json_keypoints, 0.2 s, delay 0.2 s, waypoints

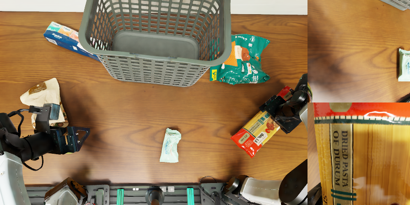R 255 -421 72, 14 -18 -97, -77 -64 1, 79. L 190 243 154, 45 -53 -72, -15 -84 53, 107. Camera 61 29 788, 33 -4 -94, -2 -100 3
{"right": {"points": [238.6, -400.2, 188.7, 293.1, -389.7, 71.4, 217.1, -452.9, 72.0]}, "left": {"points": [136.4, 307.3, 240.5, 180.7, 190.1, 188.1, 199.4, 296.3, 120.7]}}

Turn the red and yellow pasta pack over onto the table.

{"right": {"points": [236.1, -388.8, 193.1, 275.1, -390.9, 75.9, 230.7, -428.7, 76.3]}, "left": {"points": [136.4, 308.0, 241.0, 180.8, 190.6, 188.9, 198.9, 297.1, 120.9]}}
